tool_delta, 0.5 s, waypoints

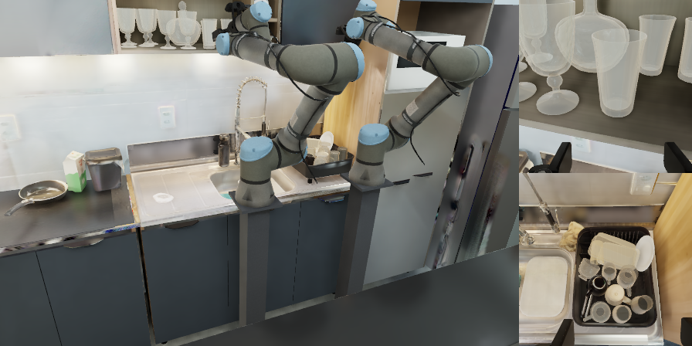R 393 287 1824, -18 89 43, 92 -1 39, 88. L -158 159 1705, -54 37 75, 81 0 59, 79. Camera 888, 1 42 91, 100 -3 0

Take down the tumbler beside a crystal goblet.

L524504543502505500501
